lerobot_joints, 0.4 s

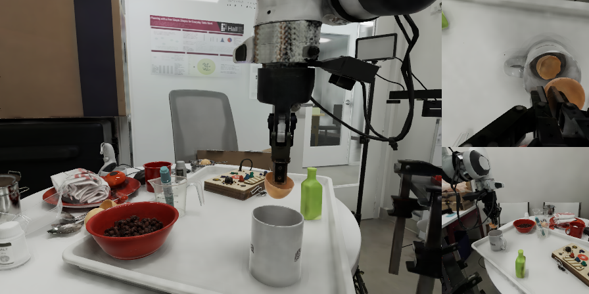R joints 18 13 -2 -149 -23 160 28, 414 120 163, 3 -13 -99, -18 98 -13, 5. Camera 337 519 276, 40 -90 -17, -91 -41 0
{"j1.pos": 18.5, "j2.pos": 13.2, "j3.pos": -2.1, "j4.pos": -148.8, "j5.pos": -22.9, "j6.pos": 160.2, "j7.pos": 28.1, "grip.pos": 6}

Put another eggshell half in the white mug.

{"j1.pos": 20.4, "j2.pos": 22.8, "j3.pos": -5.1, "j4.pos": -145.9, "j5.pos": -26.7, "j6.pos": 166.6, "j7.pos": 31.9, "grip.pos": 0}
